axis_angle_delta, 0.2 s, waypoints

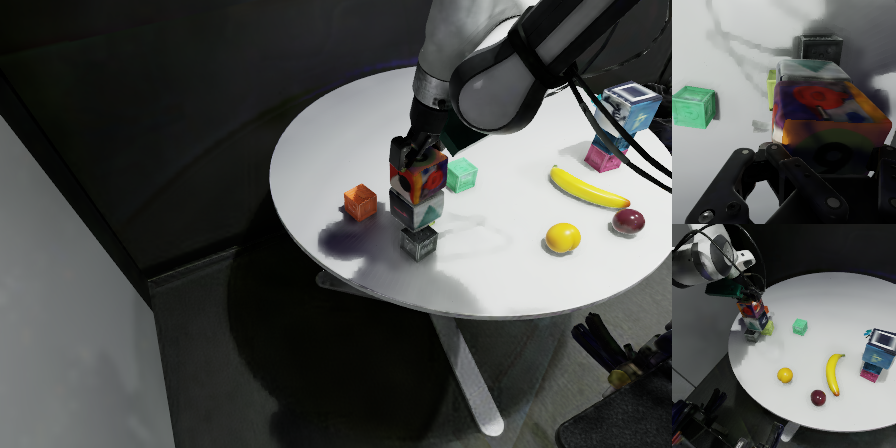R 640 181 183, 21 3 -98, -14 99 0, 67. Camera 152 533 657, 65 -24 -72, -42 -90 -9

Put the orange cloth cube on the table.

position: -0.5 0.0 3.6; rotation: 0.02 0.91 0.42 0.2; gripper: 2.7
